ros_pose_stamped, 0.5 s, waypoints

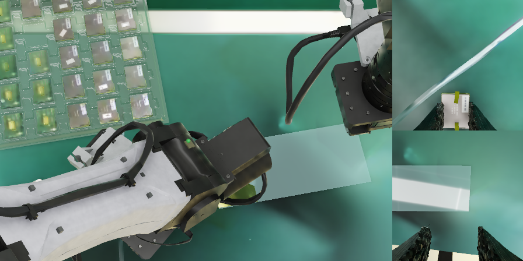R 264 -220 112, -2 -1 -100, 16 -99 0, 41. L 188 29 14, 16 20 -97, 76 -65 0, 23. Camera -7 3 854, 33 -4 -94, -2 -100 4
right_pose: {position: {x: 0.2637, y: -0.2202, z: 0.1119}, orientation: {x: 0.997, y: 0.081, z: -0.009, w: 0.003}}
right_gripper: {position: 0.0413}
left_pose: {position: {x: 0.1880, y: 0.0285, z: 0.0140}, orientation: {x: -0.900, y: -0.416, z: -0.115, w: 0.055}}
left_gripper: {position: 0.0230}

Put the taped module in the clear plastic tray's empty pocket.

right_pose: {position: {x: 0.2639, y: -0.2201, z: 0.1116}, orientation: {x: 0.997, y: 0.081, z: -0.009, w: 0.003}}
right_gripper: {position: 0.0418}
left_pose: {position: {x: 0.1898, y: 0.0341, z: 0.0540}, orientation: {x: -0.901, y: -0.413, z: -0.116, w: 0.062}}
left_gripper: {position: 0.0200}
